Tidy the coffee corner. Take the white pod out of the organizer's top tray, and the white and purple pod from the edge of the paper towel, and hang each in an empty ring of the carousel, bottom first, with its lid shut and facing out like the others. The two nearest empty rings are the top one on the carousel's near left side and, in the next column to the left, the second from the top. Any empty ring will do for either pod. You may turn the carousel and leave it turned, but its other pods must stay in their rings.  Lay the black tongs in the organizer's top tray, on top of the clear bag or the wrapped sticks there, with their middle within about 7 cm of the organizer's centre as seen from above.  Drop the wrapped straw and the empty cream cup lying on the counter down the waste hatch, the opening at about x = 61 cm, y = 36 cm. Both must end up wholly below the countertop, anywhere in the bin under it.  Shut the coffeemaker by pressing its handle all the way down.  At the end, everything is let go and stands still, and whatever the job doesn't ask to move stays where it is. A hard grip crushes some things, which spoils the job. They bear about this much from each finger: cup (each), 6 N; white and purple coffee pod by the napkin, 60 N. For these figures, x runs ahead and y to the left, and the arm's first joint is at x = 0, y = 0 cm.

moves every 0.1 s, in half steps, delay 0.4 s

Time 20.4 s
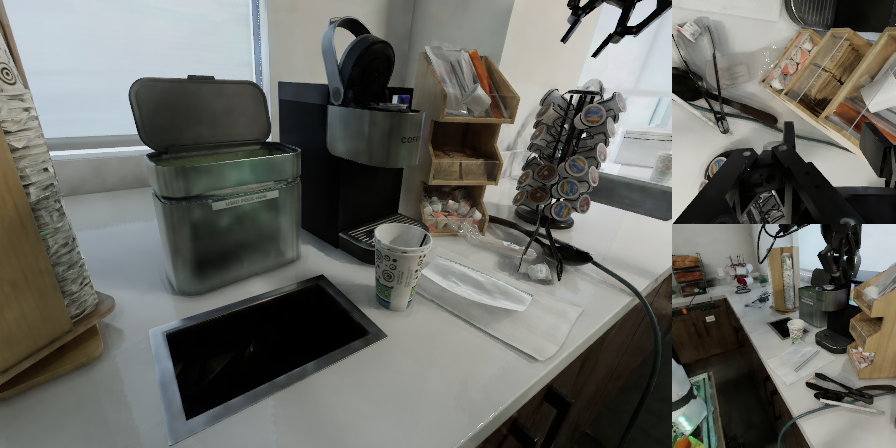C525 R602483409469592525437460567053e647433276

R451508577461544516500
R451508577461542518500
R451508575461542518500
R451508577461542518500
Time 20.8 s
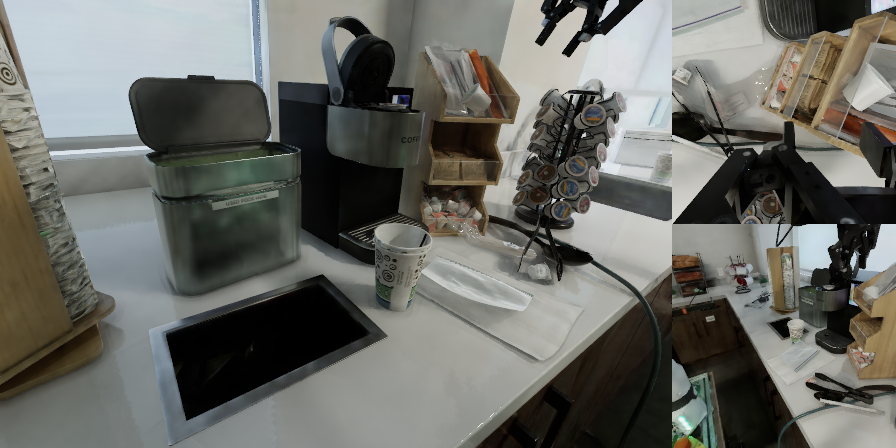C525 R595483417466592517457468584053e639435288

R451510575461542516500
R449510575461540516500
R462514559470528511500
R465526551475522504500
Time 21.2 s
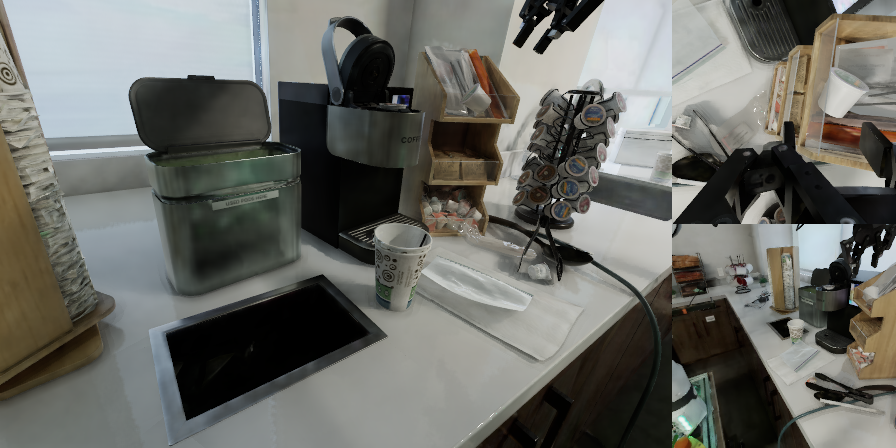C525 R588482425460591511479480596053e633440300

R469534542478518500500
R473532532480514501500
R476536524484508497500
R483538518488504496500
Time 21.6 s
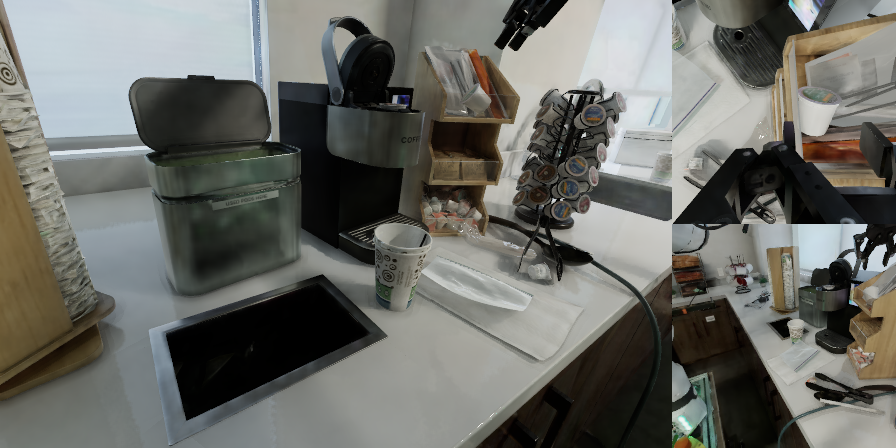C525 R582482432457590506497492600053e629446311

R488540512489502494500
R491540509491500492500
R491540505491500492500
R493540505491500491500
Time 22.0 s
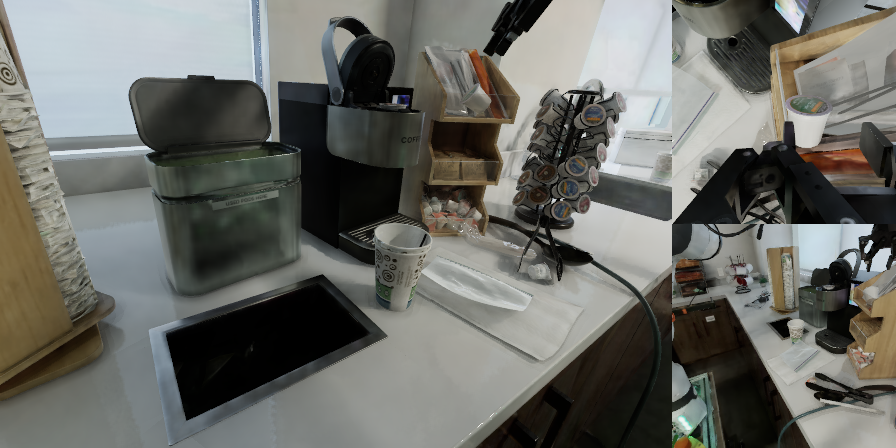C525 R578485436459591505503496600053e626451317

R493540505491500491500
R497536508493500493500
R499532506493500495500
R501528506493500495500
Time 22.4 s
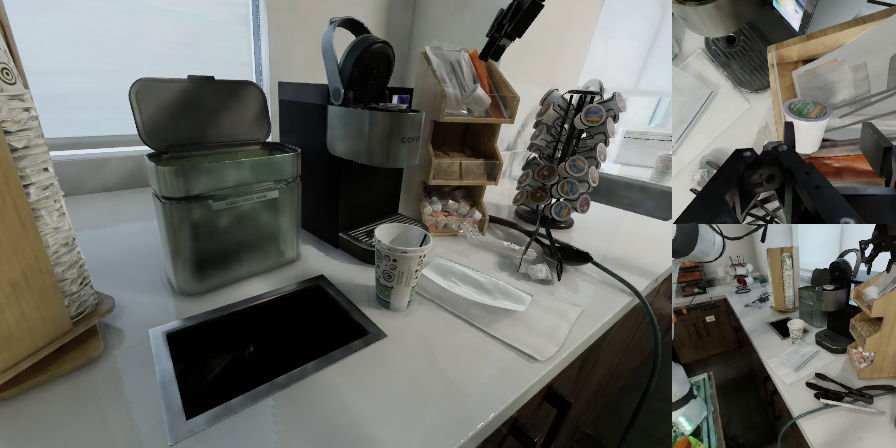C525 R577488436461592504503497600053e625452318

R503524509492502497500
R501524506492502497500
R501524506492500497500
R501522506494500497500
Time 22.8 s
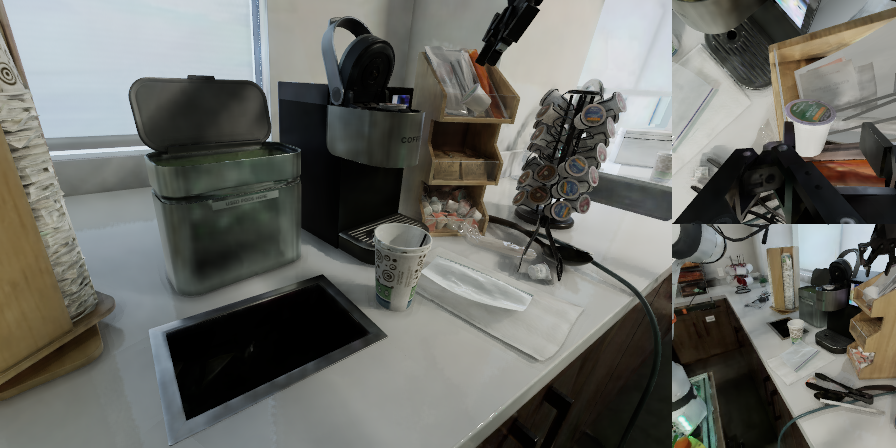C525 R576489436463593504503497600053e624452318

R499516506
R499506504
hold
R500492498
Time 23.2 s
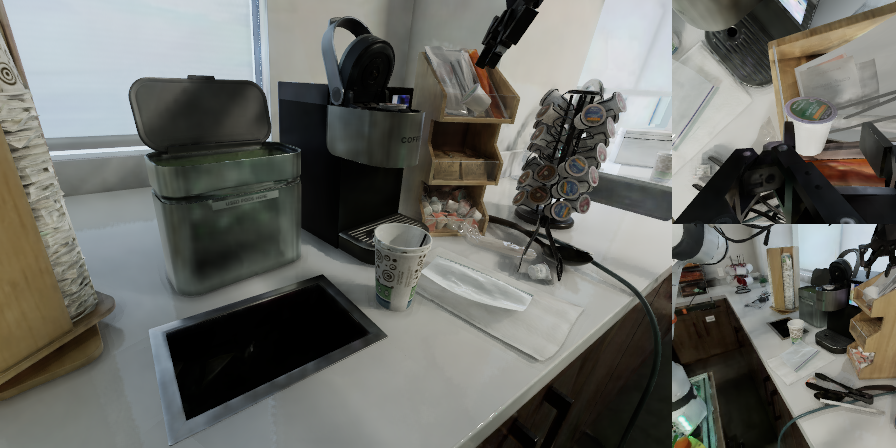C525 R577491436465594502503499600053e624454319

R501492496
R499494496
R497498495
R497500495
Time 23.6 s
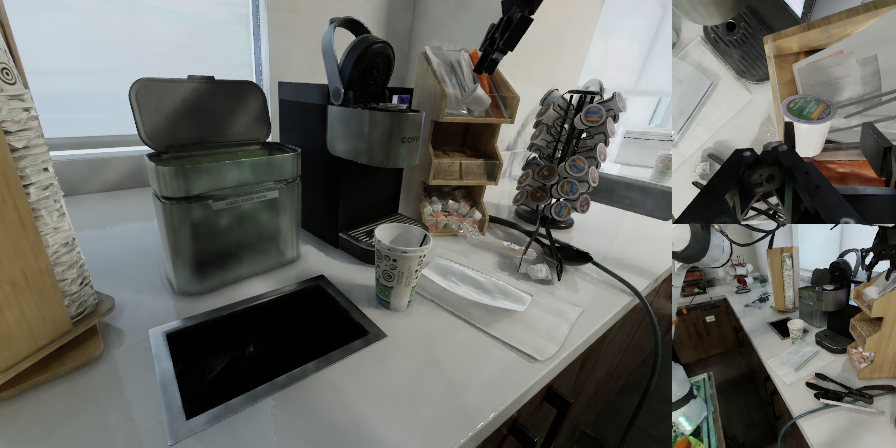C525 R577493437466594501503500600053e623455321

R499500496
R499500496
R501500496
R501500496
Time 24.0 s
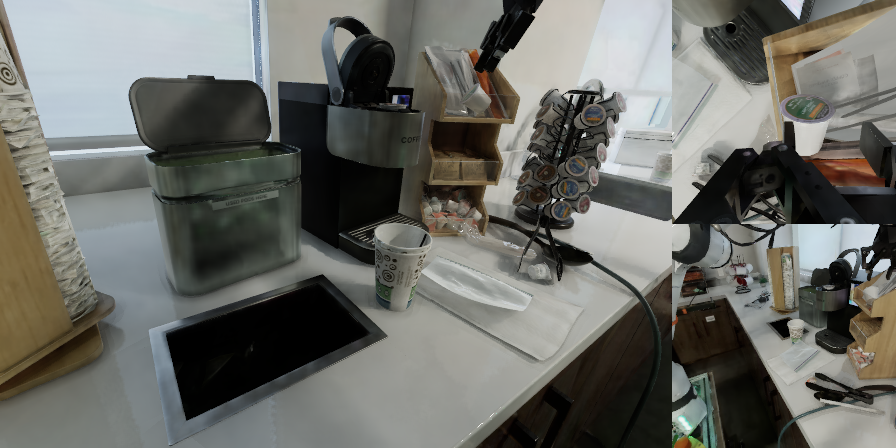C525 R577492437465594501503500600053e623455321

R501500496
R501500496
R501500496
R501500496
R501500496
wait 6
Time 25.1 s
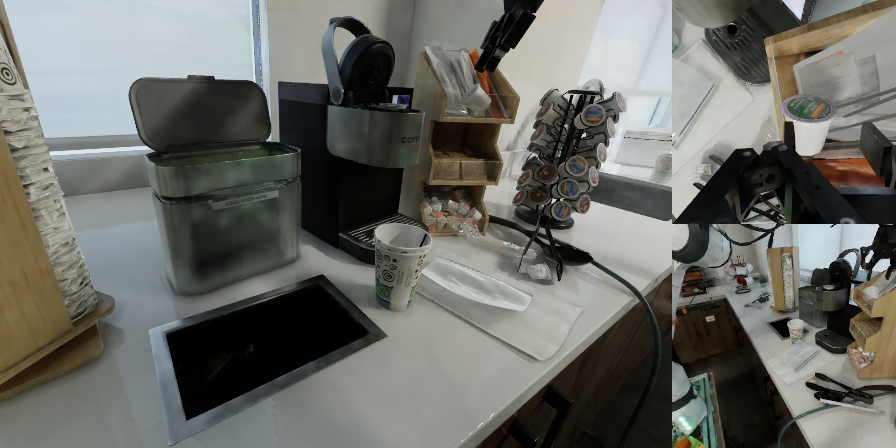C525 R577492436465594501504500600053e623455321

hold
hold
hold
R490514500
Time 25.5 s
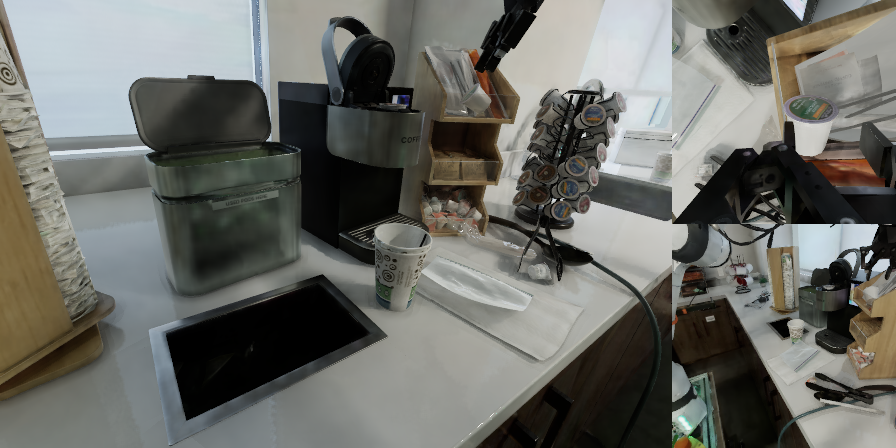C525 R577492436464593501503501600053e623455320

R482526497
R476532496
R480526497
R488524498501500496500
R494520499
R500518502
R500520502
R502518502
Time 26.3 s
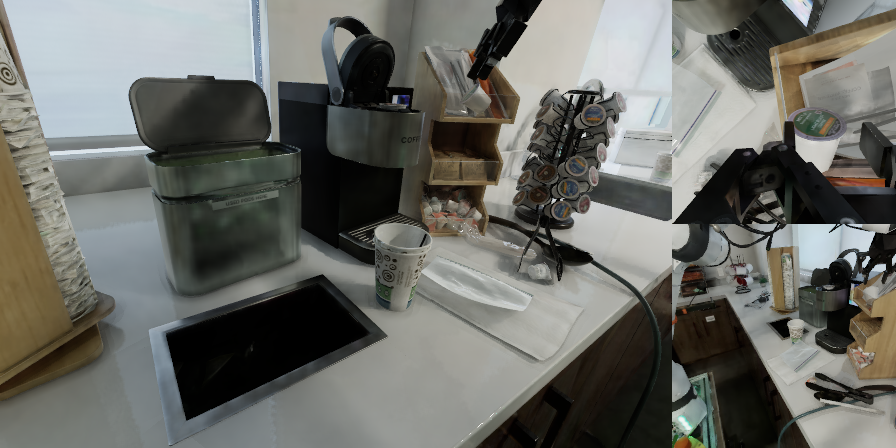C525 R573497435464593500503501600053e622454320

R502518502
R504518503505500497500
R506512503505500495500
R506508503505500495500
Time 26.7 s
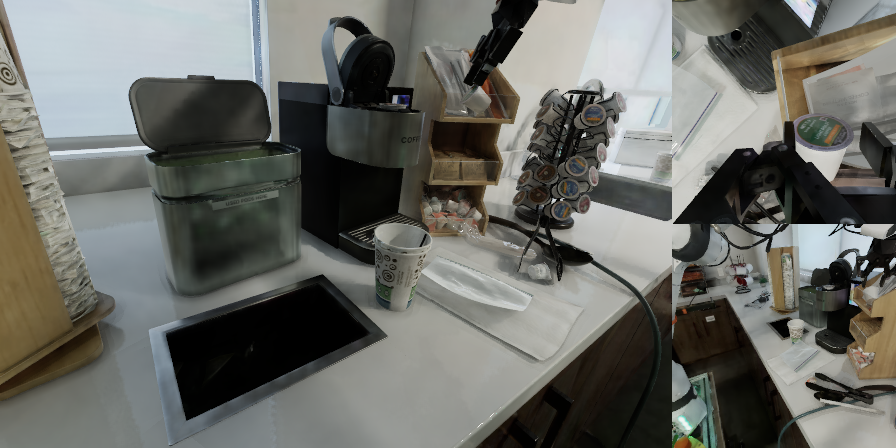C525 R572500435464593499503502600053e622454319

R508502501
R508500503
R508500503
R507500505
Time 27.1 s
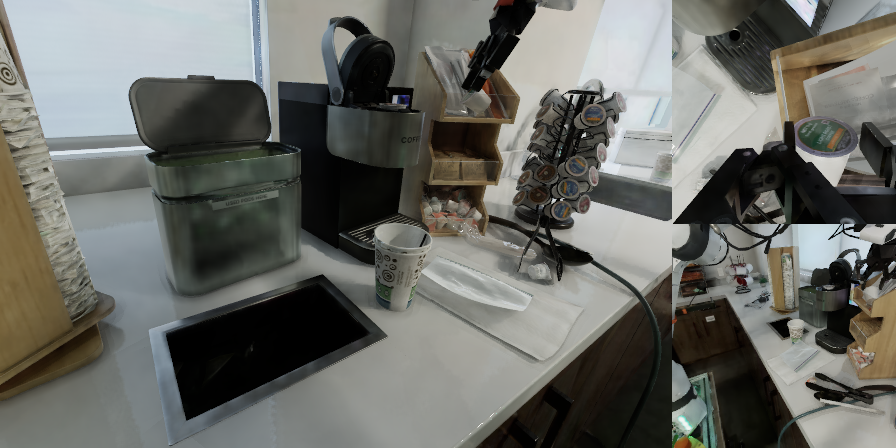C525 R571501435464593500503502600053e621454319

R506502503
R504502503
hold
hold
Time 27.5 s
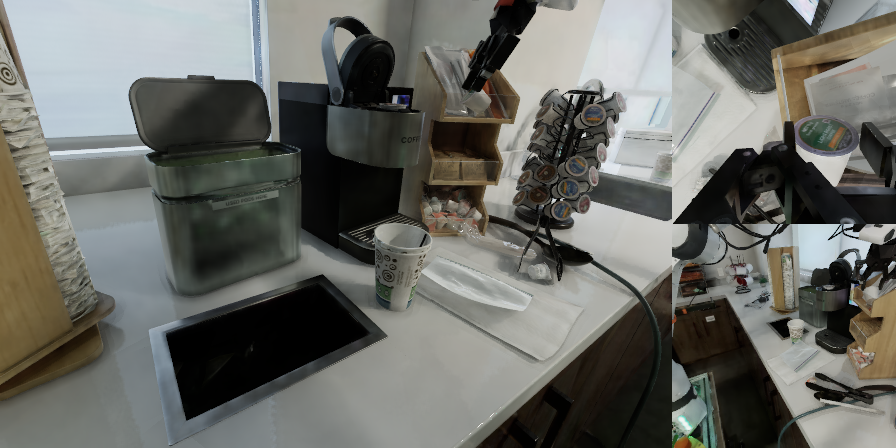C525 R572501435465594501503500600053e621453318

hold
hold
R500498500
R500496500
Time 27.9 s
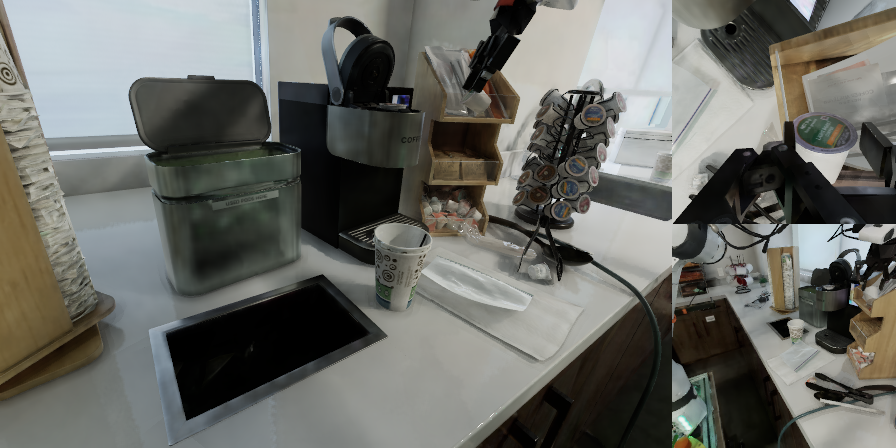C525 R572501435466594501503500600053e621453318

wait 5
R500500500498500500490
R500500500498500500490
R500500500498500500492
hold
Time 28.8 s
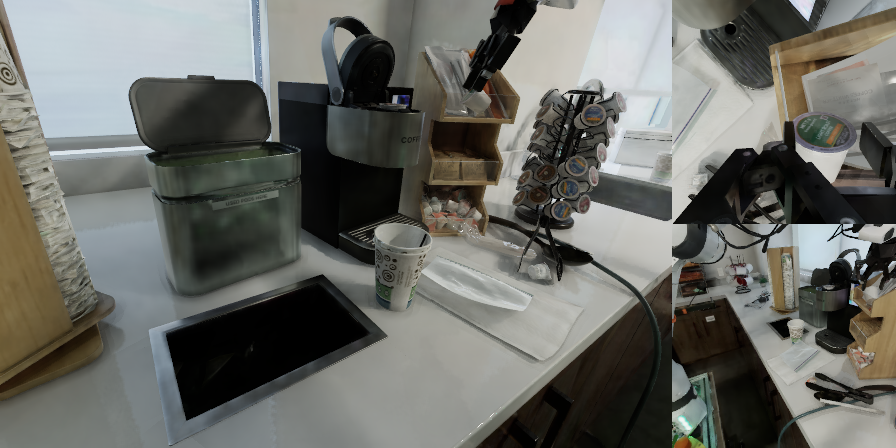C525 R572501435466594502503500600053e621453317

hold
hold
hold
hold
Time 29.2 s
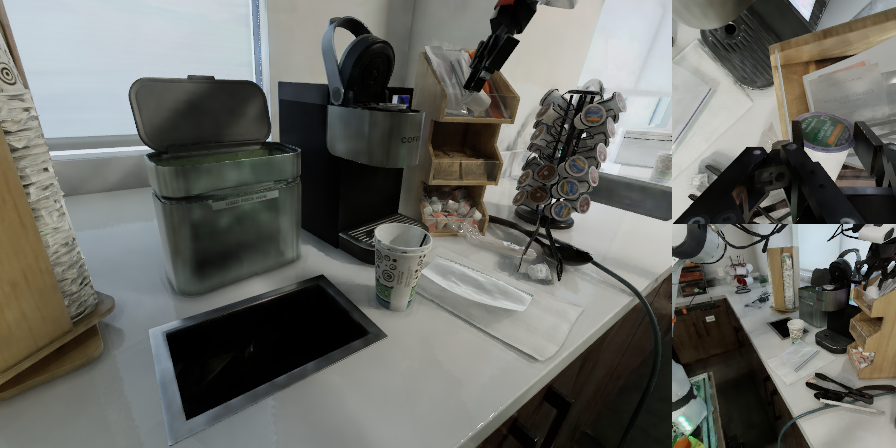C525 R572501435466594501503500600043e621453317

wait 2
R501502504
R499502504
R499502504
R497500504
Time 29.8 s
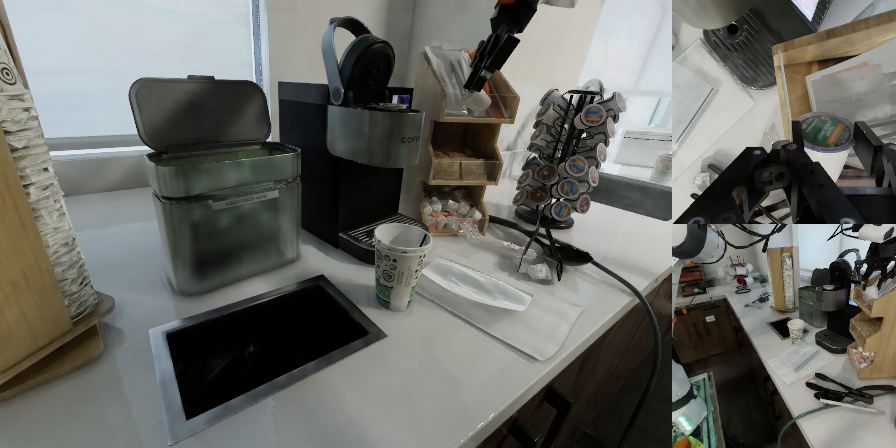C525 R572501435466594501503500600043e621453318

hold
hold
R498500502500500502505
R498500500500500502505
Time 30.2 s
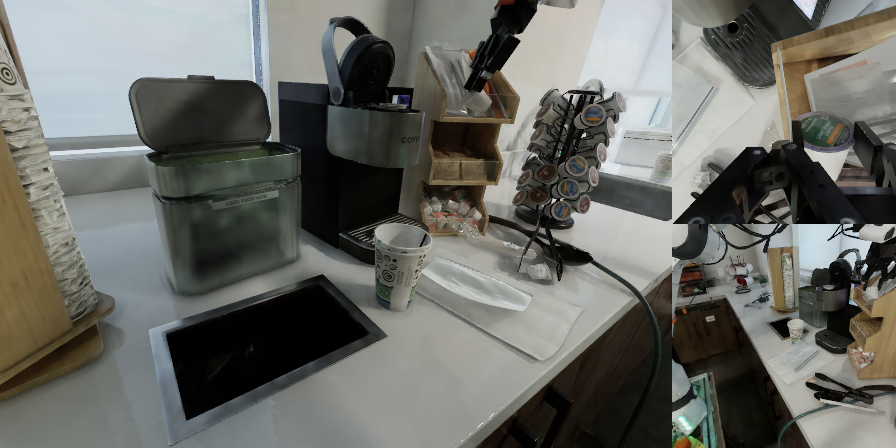C525 R573501435466594500503500600043e621453318

hold
hold
hold
hold
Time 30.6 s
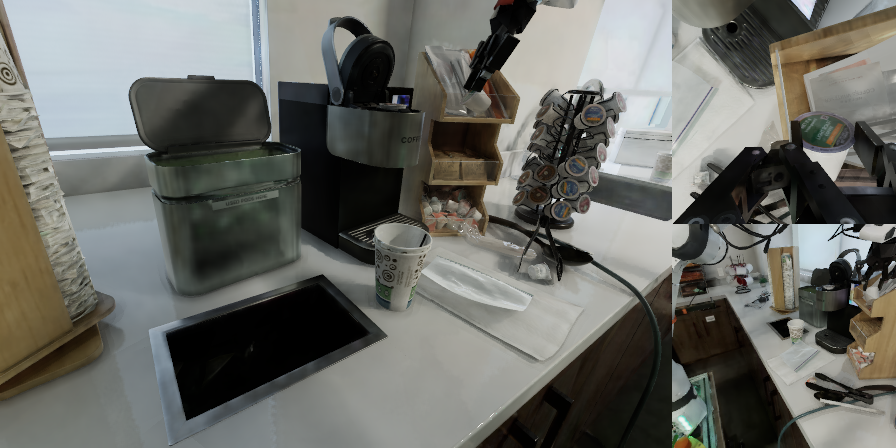C525 R573501435466594501503500600048e621453318

hold
hold
hold
hold
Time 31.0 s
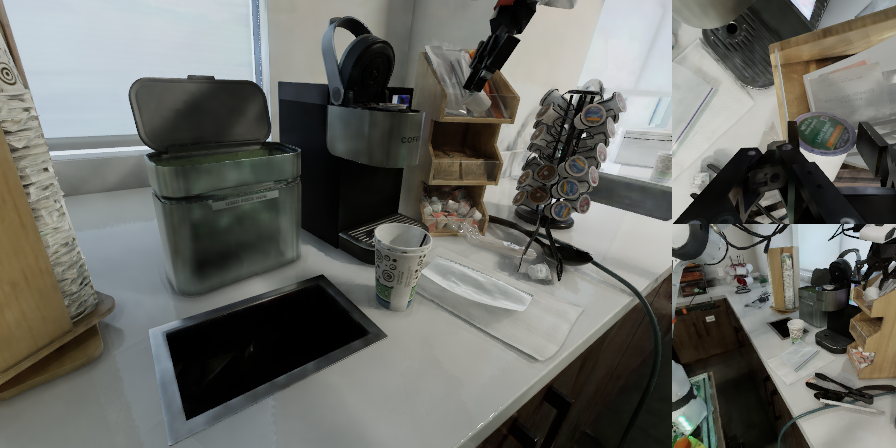C525 R572501435466594500503501600048e621453318

R500500500502500500495
R500500500502500500495
hold
hold
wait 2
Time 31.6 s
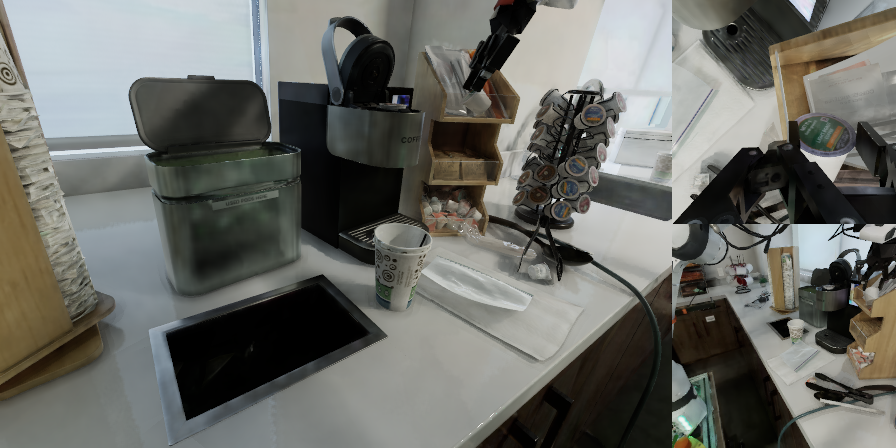C525 R572501435466594500503501600043e621453318

hold
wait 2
R501502496
R501500496
R501500496
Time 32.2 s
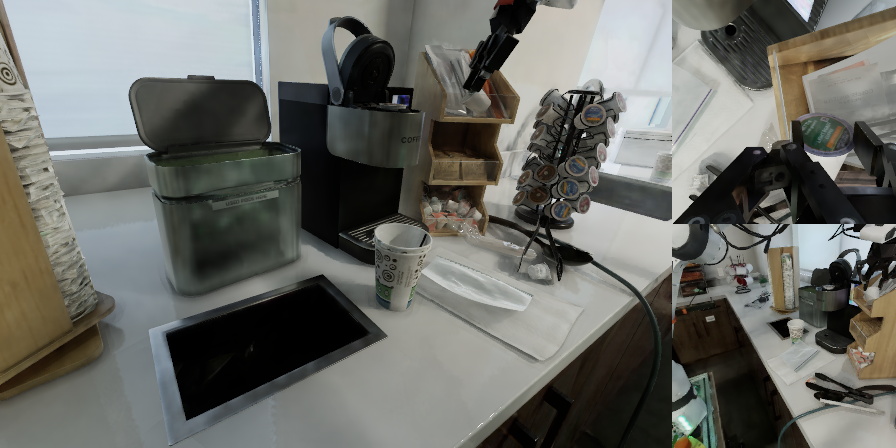C525 R572501436466594501503500600043e621453318

hold
hold
hold
R502500498500500500505
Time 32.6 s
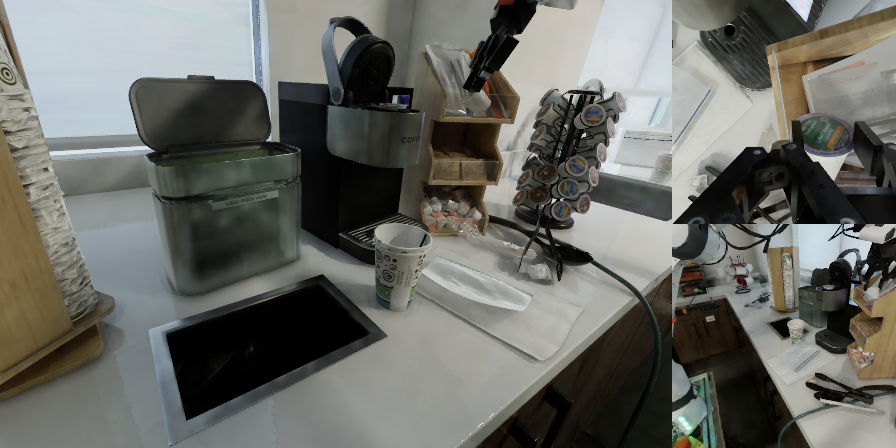C525 R572501436465594501503500600043e621453318

R502500500500500498505
hold
hold
hold
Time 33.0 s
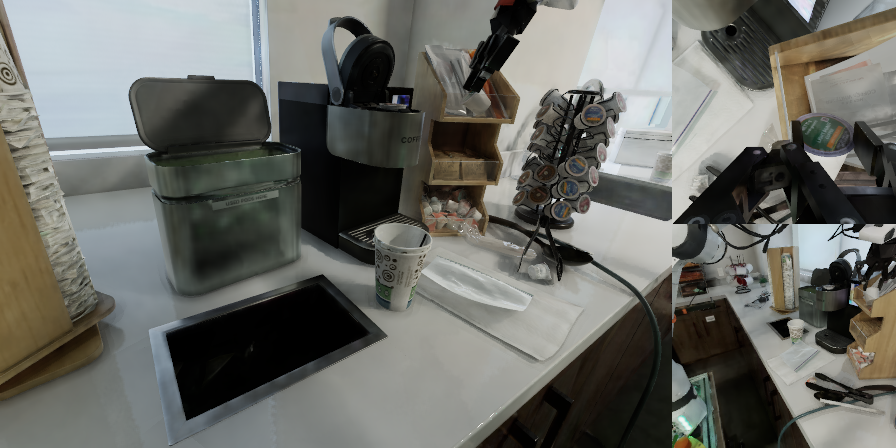C525 R572501435465594501503500600046e621453318

hold
hold
hold
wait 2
R500498500500500500494
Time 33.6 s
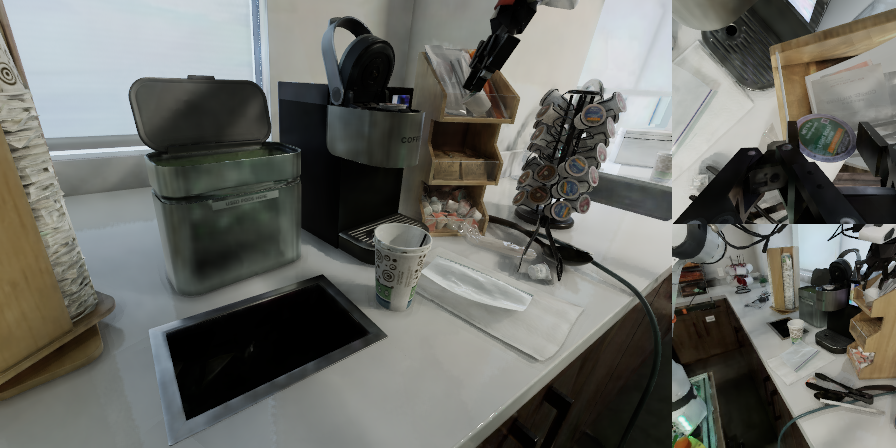C525 R572501435466594501503500600048e621453318

R500498500500500500494
hold
hold
hold
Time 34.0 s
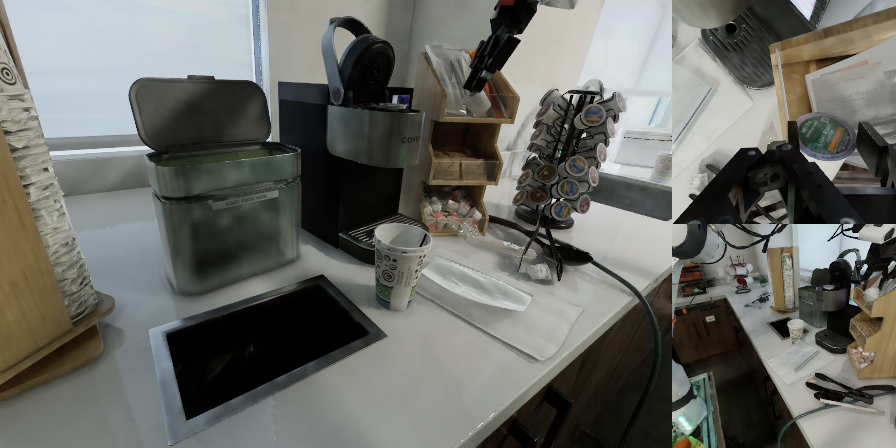C525 R572501435466594501503500600047e621453318

hold
hold
hold
hold
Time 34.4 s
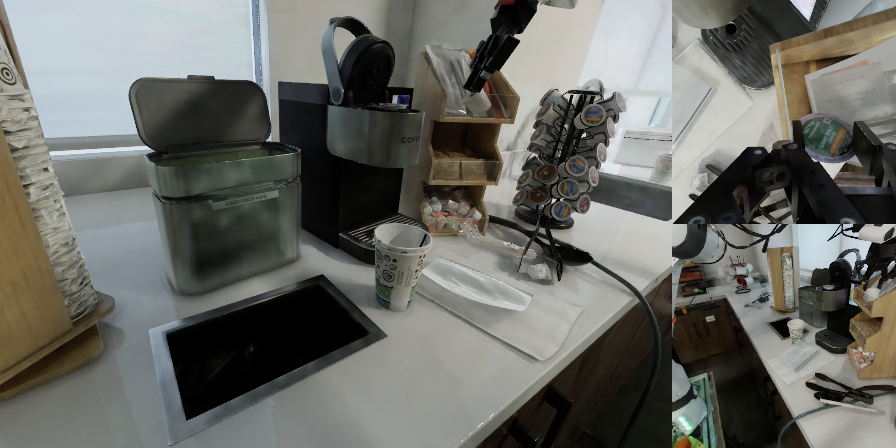C525 R572501435466594501503500600042e621453317

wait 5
R500500500498500500505
R500500500498500500505
hold
hold
hold
hold
R499502504
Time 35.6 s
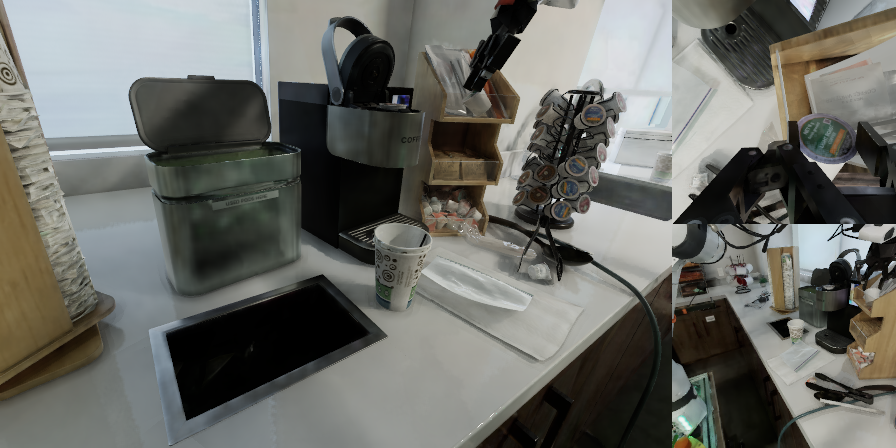C525 R572501435466594501503500600047e621453317

R501504504
R501504506
R499502504
R500500502500502502495
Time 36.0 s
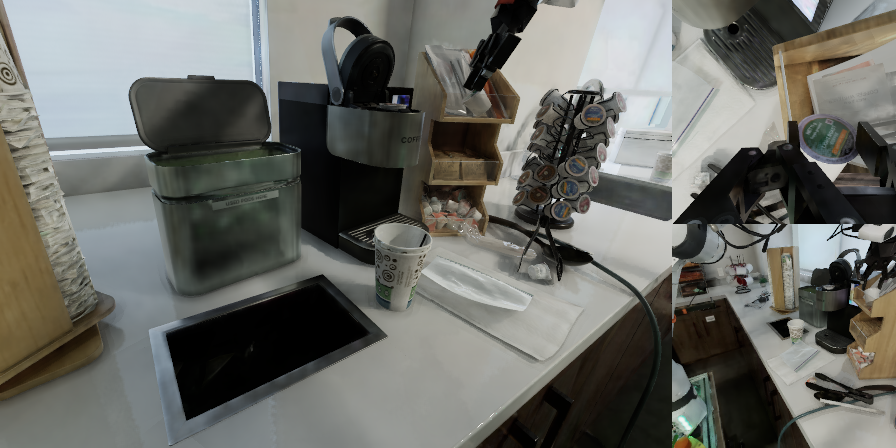C525 R572501435466594501502500600047e621453318

R498498502500500502495
hold
hold
hold
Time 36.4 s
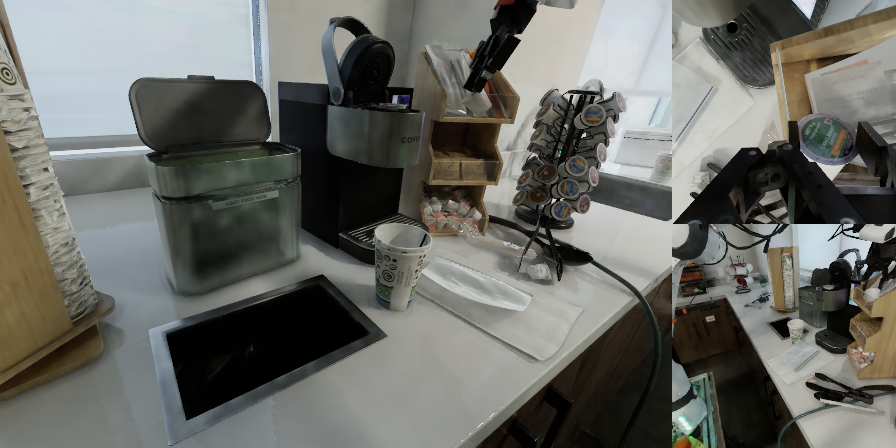C525 R573501435466594501503500600044e621453318

hold
hold
hold
hold
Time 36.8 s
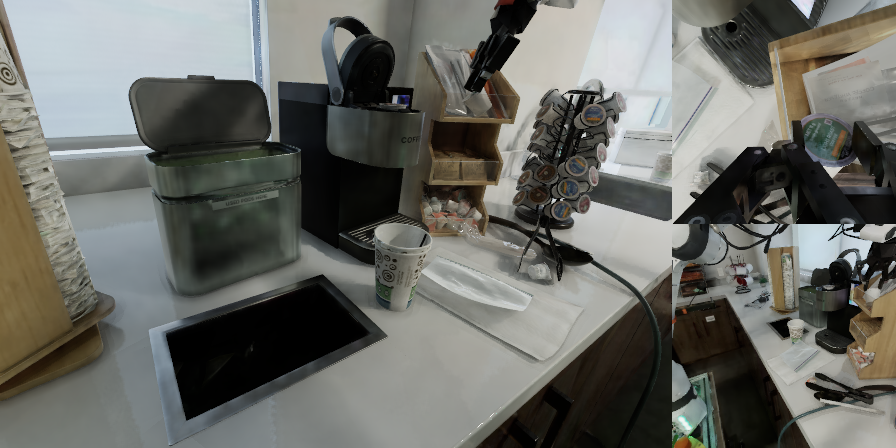C525 R573501435466594501503500600042e621453318

hold
hold
hold
hold
hold
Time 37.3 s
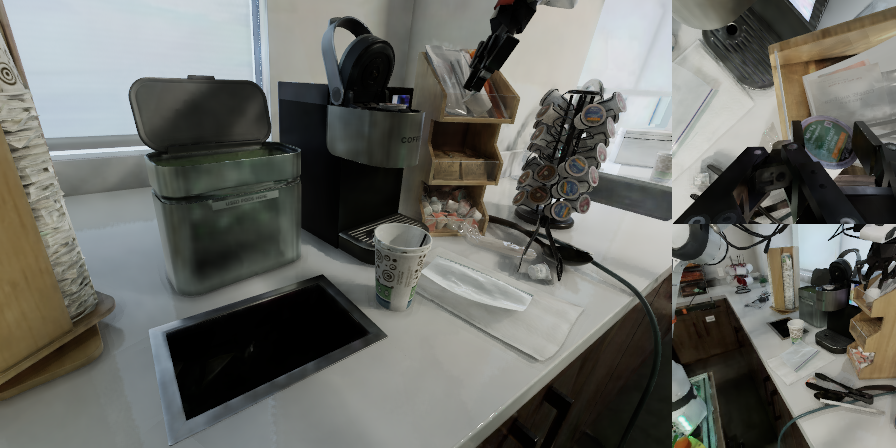C525 R572501435466594500503501600042e621453318

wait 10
R500500500500500500511
R500500500500500500511
R500500500500500500508
R500500500
R500500498
R500500498
R500500498
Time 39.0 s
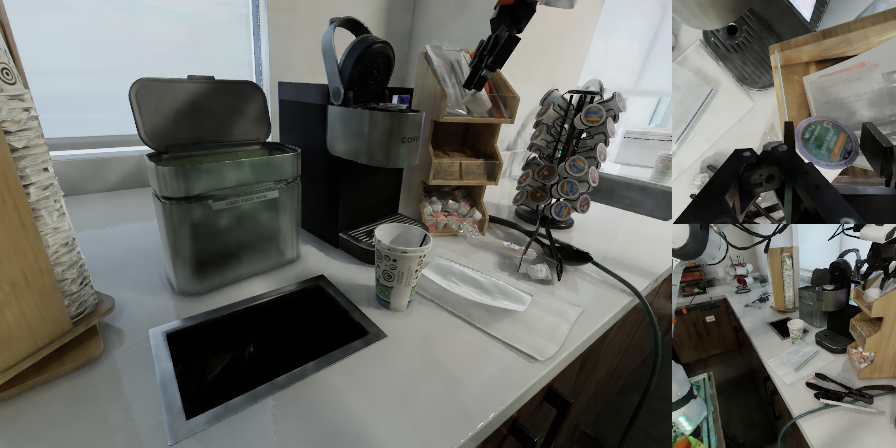C525 R572501435466594500503501600053e621453318

hold
R500500498
R500500498
R500500498
R500500498
hold
R500500500
R502502500501504496500
R504502501501508494500
R506502501499512492500
R508502501500514488500
R508502503500516488500
R510500504502516486500
R507500505502514488500
R507498505504510490500
R507496507503508492500
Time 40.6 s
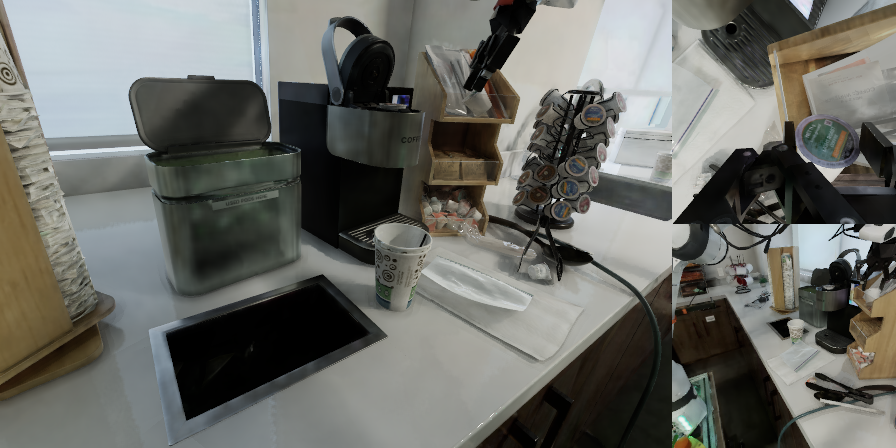C525 R573502435468595501506502600052e621453318

R509496508503508494500
R509496508503506494500
R505496507503504496500
R501496504
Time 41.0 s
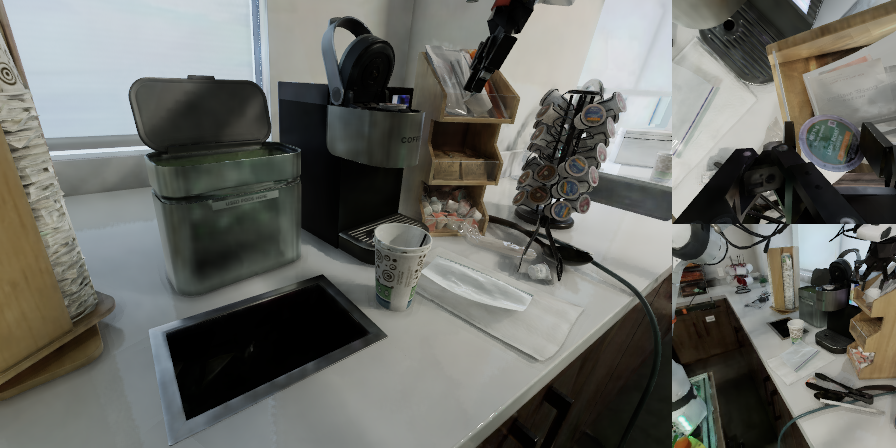C525 R573502435470596501510502600052e620453318

hold
hold
hold
hold
